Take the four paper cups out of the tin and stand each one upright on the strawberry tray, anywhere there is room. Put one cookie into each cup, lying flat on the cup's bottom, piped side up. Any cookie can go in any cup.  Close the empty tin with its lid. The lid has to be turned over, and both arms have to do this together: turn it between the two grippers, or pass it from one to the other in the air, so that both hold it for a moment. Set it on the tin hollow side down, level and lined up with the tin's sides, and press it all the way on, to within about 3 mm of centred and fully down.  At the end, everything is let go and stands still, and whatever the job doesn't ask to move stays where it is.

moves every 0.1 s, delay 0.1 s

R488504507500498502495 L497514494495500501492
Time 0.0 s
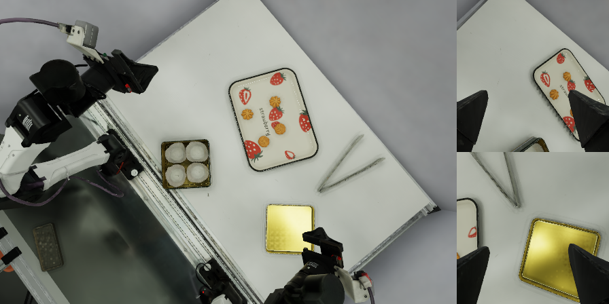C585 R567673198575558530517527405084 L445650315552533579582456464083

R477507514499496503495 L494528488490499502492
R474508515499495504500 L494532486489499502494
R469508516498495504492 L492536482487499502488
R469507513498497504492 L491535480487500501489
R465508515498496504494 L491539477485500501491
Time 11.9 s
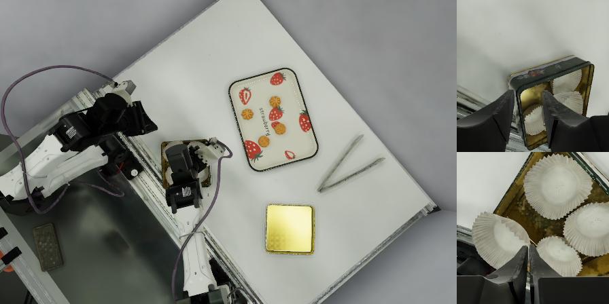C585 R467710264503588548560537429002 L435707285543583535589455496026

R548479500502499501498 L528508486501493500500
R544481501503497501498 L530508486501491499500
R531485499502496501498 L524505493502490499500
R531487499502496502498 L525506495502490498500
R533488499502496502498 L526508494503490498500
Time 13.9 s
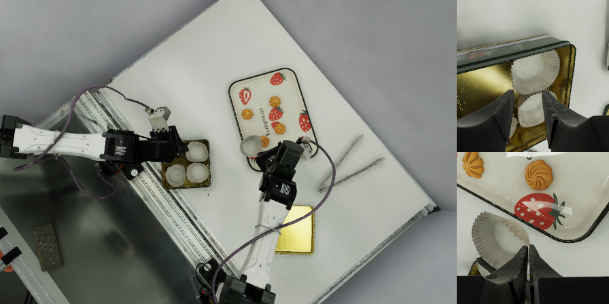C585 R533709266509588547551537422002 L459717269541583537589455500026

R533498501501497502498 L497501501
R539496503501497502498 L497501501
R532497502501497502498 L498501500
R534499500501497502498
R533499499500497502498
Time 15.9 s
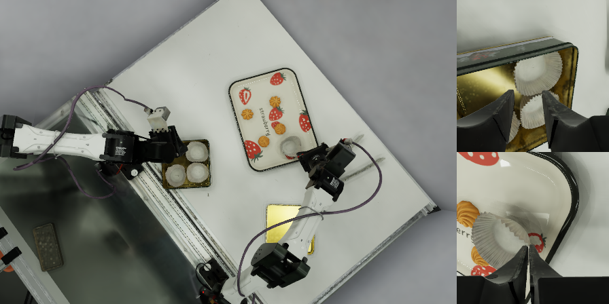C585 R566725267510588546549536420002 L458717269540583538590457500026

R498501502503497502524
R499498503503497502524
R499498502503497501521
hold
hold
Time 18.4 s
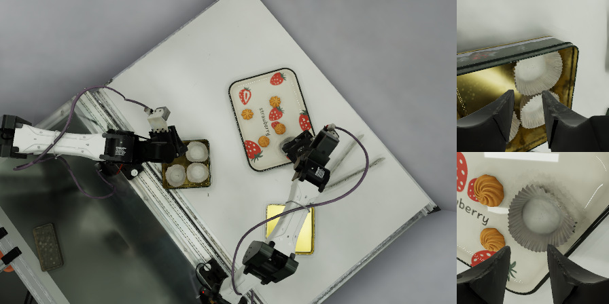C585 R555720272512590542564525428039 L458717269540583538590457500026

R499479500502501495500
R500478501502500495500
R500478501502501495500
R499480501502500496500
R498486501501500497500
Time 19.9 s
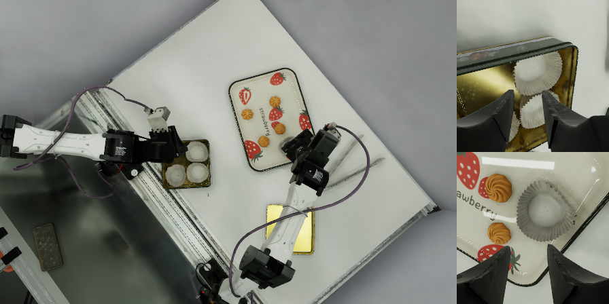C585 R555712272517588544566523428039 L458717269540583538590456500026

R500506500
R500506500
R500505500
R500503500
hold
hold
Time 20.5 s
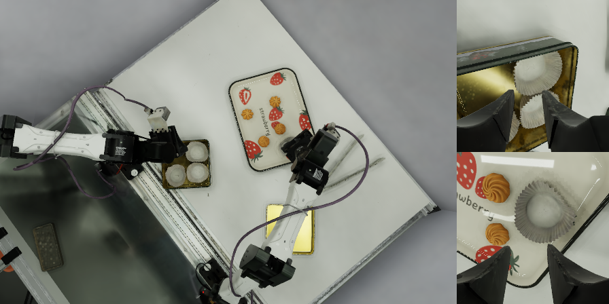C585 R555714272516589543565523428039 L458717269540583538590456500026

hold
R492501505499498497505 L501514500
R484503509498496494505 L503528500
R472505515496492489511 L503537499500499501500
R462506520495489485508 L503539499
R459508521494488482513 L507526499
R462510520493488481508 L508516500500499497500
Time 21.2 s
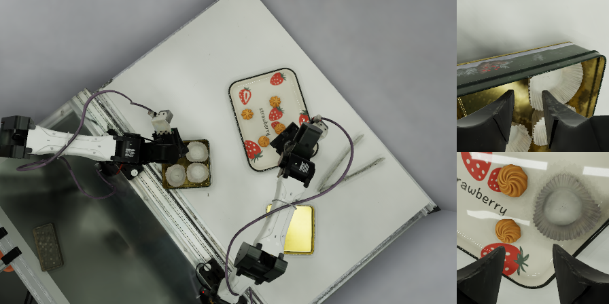C585 R545714277520589542572515433051 L457728269537585538591459500026

R475510515493491483509 L507508500500499497500
R486508511494494485500 L504505500
R499502506497498489500 L500504500
R504497501498500492500 L498505500
R507495498499501495500 L497505500
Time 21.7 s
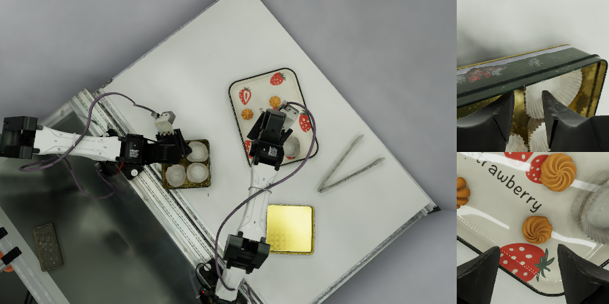C585 R533718283529588539581499442061 L460729269540583538590456502026

R506494499500500496500 L496505500
R505495499500500497500 L496504501
R504495499 L498503500
R504495499 L499501500501501501474
R503496499 L499501500501501500474
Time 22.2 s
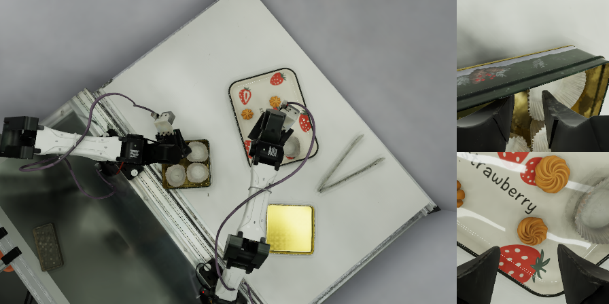C585 R534718283531587538581497442061 L459731269539584538590457502016

R502495500 L500500501501500500483
R501496500
R500496500
R500496500
R500496500 L499484501
R500496500 L498469500
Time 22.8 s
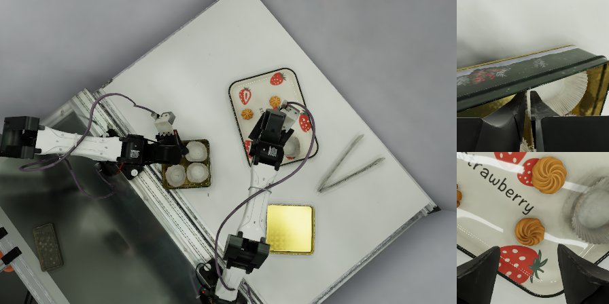C585 R534718283532587538581496442061 L459731269539584538590457502001

R500496500 L498465499
R499496500 L501454499
R500497500 L499453500
R499497500 L496451500
R500497500 L496459501
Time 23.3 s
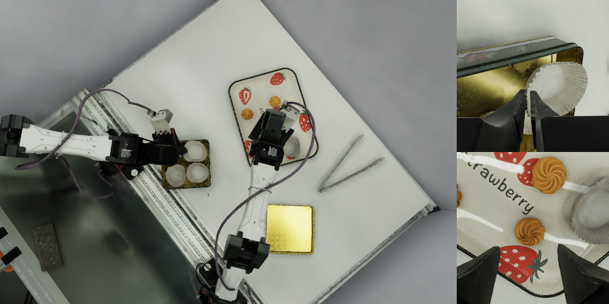C585 R534718283532587538581496442061 L459719268541583538590456501001

R499497500 L504470511
R500497500 L512480522
R499497500 L522482530
R500499500 L530486532
L536489528499506499499
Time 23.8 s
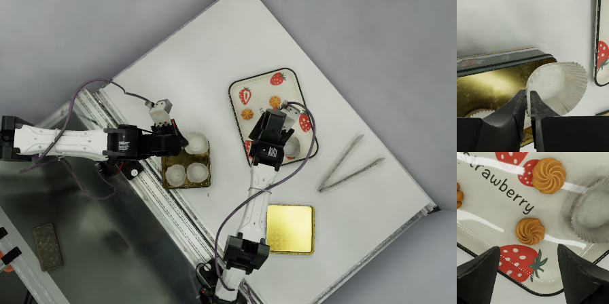C585 R534717283532587539581496442061 L462710275536584541591459505001

R500502500 L541491528498507497499
R499502500 L536490520498507496499
R499502500 L538488522499507494499
R499502500 L539488523499507494499
R500502500 L544489530499506494499
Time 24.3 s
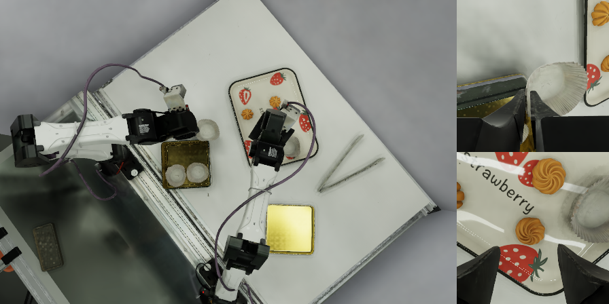C585 R534716283532587539581496442061 L472712285533585540592462505001

R500502500 L538489526499505494499
L538489526500505494499
L538488526500505494499
L544488532500505494499
L537489527500504494499
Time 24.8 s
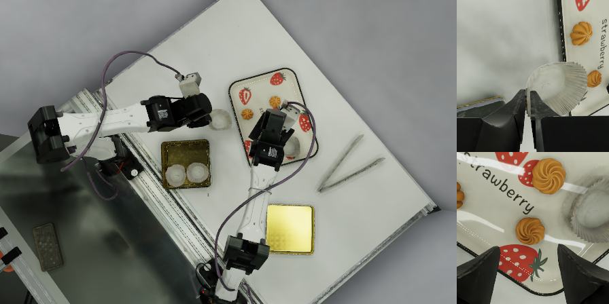C585 R534716283532587539581496442061 L484713296534586539592462504001

L536489528500504494499
L536489528500504494499
L542488535500504494499
L536490529500504494499
L534491529500504495499
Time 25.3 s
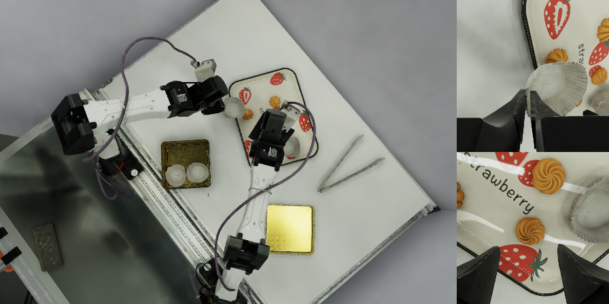C585 R534716283532587539581496442061 L494714306534585539592461504001

L535490529499504495499
L540489535500504495499
L532491529499504496499
L525502526499504498499
L523508522498504498499
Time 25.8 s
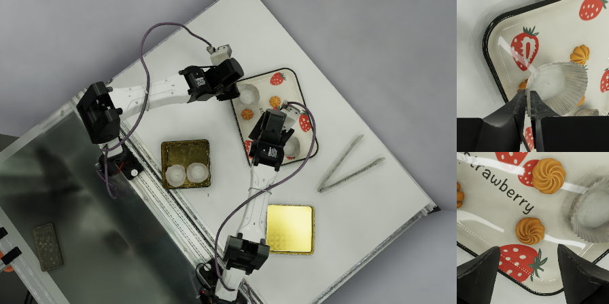C585 R534716283532587539581496442061 L506715317537584540591459504001

L523509521499504498499
L518513516499504497499
L513510511500503496499
L511506508500503494499
L510506506500503495499
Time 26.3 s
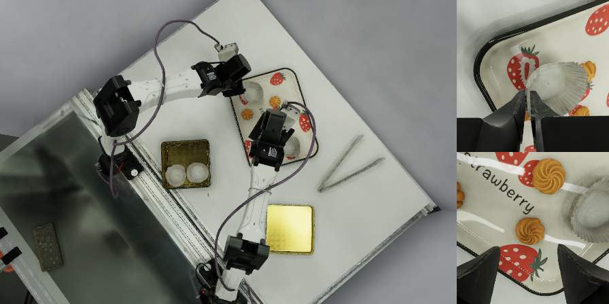C585 R534716283532587539581496442061 L510722322535585538592461503001

L507510505500503496499
L504512504499503497499
L503511503499503497499
L504509503499503497499
L505507504499503497499
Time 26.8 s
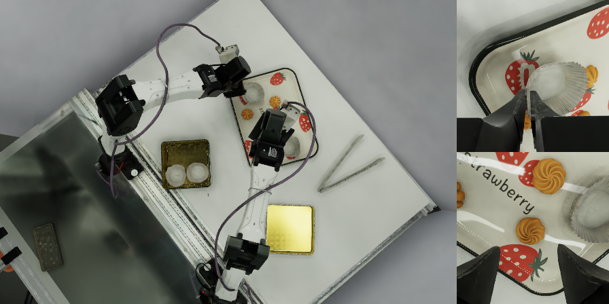C585 R534716283532587539581497442061 L511726322537585539591459503001

L505508504499503497499
L503507504499503498499
L503504503499503498499
L503501504499503498499
L503500504499503497499
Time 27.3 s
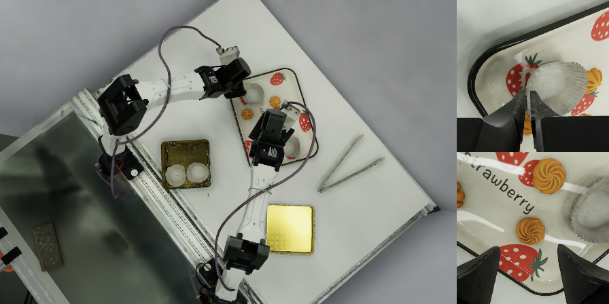C585 R534716283532587539581497442061 L512728322537584539591459503001

L503500503499503498499
L502500503499503498499
L502500503
L502500502
L502499500
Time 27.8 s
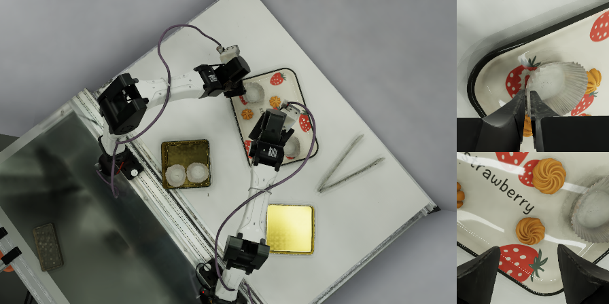C585 R534717283532587539581496442061 L512729323538584538591458501001

L502498500
L502498500
L501498500
L501498500
L501498500
L501498501
L501498501
L501498501
L501498501
L501498501
L500498502
L500498501
L500498501
L501498501
L501498501
L500498501
R500512500 L500498501
R501525501 L501498501
R501536501
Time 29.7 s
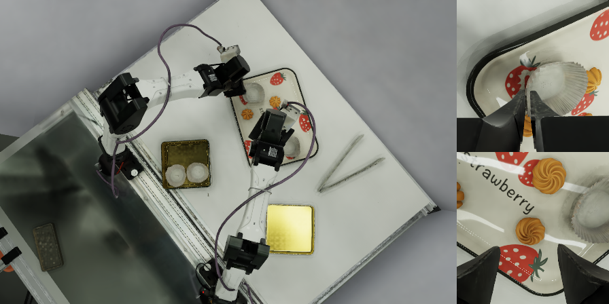C585 R534718283532587539581497442061 L512729323539584537591458501001

R501543501
R501535503
R501525504
R501517504 L499501500500499500525
R501513504 L499501500500499500525
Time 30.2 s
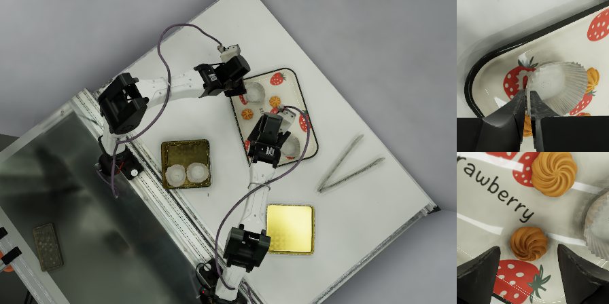C585 R534729282531588537581496442061 L512728323540584537590457500002

R501514502 L499501500500499500522
R500515501
R499514499 L494486499
R499513498 L490472499
R500510498 L490471499
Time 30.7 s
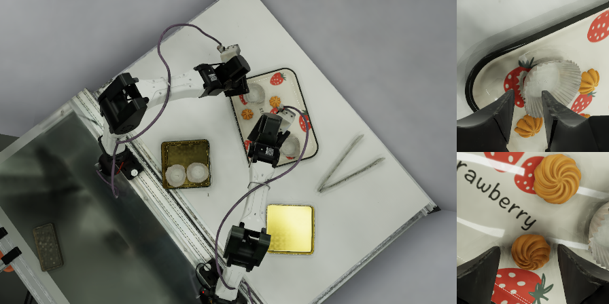C585 R534730284532587539581497442061 L512728323539584537591458501025

R500509498 L492462494502505500500
R499509498 L495457492504509501500
R499509498 L498465488506516504507
R499508498 L500474486507521507507
R499507497499500500463 L501485482508525509510
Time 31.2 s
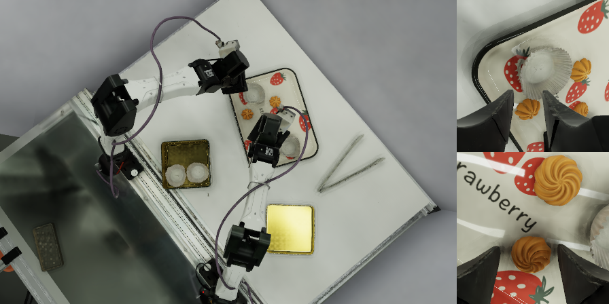C585 R535731284532586540581497441061 L510720323539584537591460496029

R499508496498500500463 L503493477509528510505
R499508495498500501473 L505498475509529511508
R499508494497500501484 L505502475509530512505
R499507495497500501484 L506504478509529512508
R498507495497500501484 L505509478509529513505
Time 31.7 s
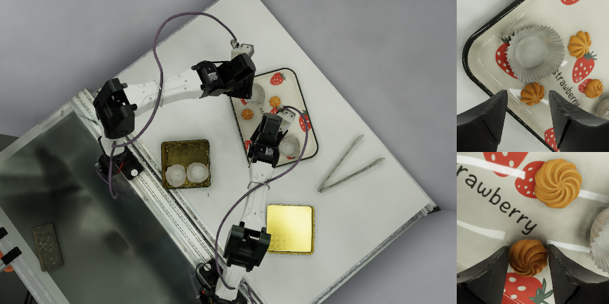C585 R535731284532586540581497441041 L512716317542584535589469467041

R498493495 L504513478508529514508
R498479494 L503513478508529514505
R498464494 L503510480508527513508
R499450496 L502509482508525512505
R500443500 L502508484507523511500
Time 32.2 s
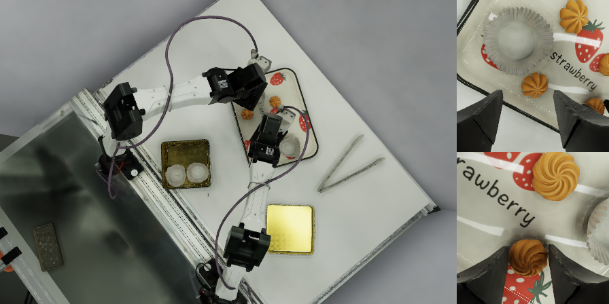C585 R534727283531587538581496442041 L515718311542586530577485438054

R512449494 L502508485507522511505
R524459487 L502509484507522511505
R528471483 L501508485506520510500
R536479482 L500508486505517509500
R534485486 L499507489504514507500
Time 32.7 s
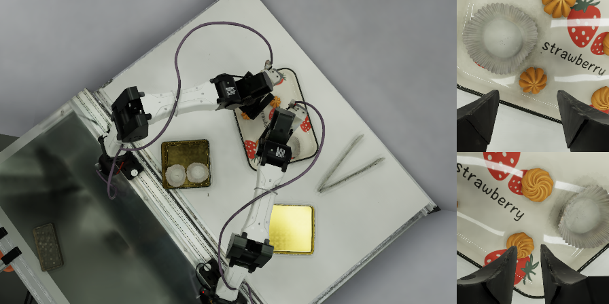C585 R541715282532587538580497440025 L516719307541587528564495424058

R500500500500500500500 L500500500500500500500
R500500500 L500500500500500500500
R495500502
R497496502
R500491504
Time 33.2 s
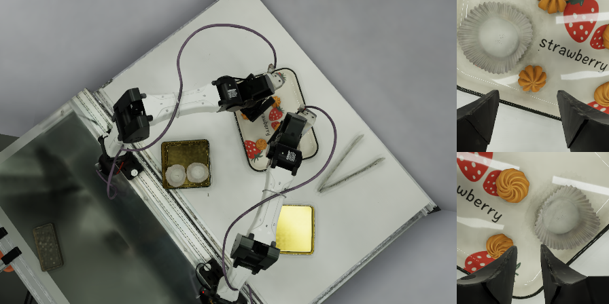C585 R546716279531588536580496440025 L516719306540587528561497421058

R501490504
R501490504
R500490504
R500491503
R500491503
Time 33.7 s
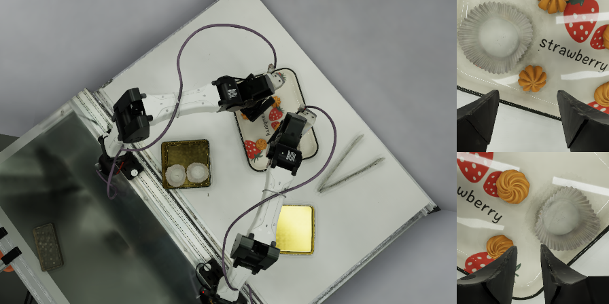C585 R546716279531588536580497440025 L516719306540587528561497421058

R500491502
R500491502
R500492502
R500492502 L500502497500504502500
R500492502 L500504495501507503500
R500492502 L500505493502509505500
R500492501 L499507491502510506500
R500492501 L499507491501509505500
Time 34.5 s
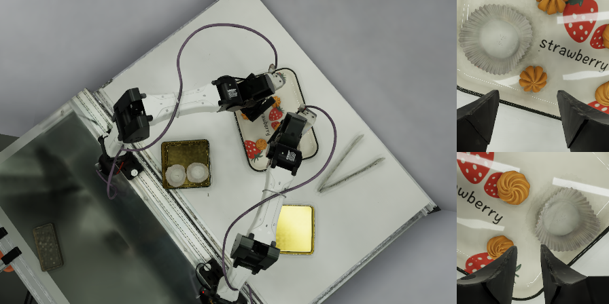C585 R546716280531588536580497440025 L517718307541587528559499419058

R500493501 L498507491500507505500
R500495501 L498506493500505504500
L499505493500504503500
L499505493500504503500
R500502499 L499505493500504503500
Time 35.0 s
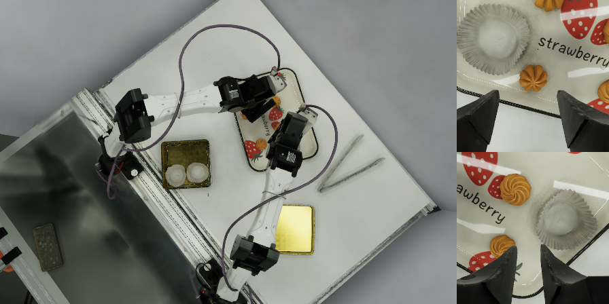C585 R546714280532587538580497440025 L516719306540588528556501417058

R500502499 L499505494500504503500
R500502499 L499504496499502502500
R500502499 L499501498
R500502499
R500502499
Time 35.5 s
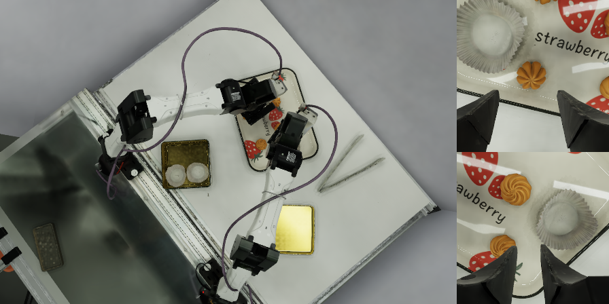C585 R546714280532587538580497440025 L516721304538589526553502415058

R500502499
R500502499
R500502499
R500502499
R500502499
R500502500
R500502499
hold
R500502499
R500502500
R500502500
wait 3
L502512501
L503525501
L503535500
L501546499
L499545499
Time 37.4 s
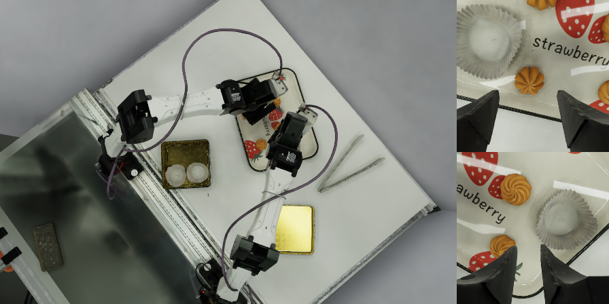C585 R546714280532587538580497440025 L517723305540588526553501415058

L500536500
L500526500
R500502499 L500521500
R500503499 L498522499
R500503499 L496523499
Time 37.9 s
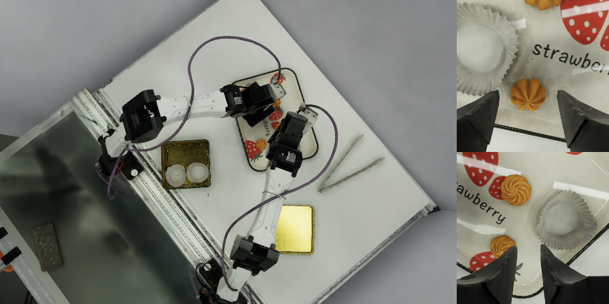C585 R546713280532587538580497440025 L518731305540588526553501415058

R500503499 L495521499
R500502499 L494520499
R500503499 L495517498
R500502499 L495517498
R500502499 L494517498
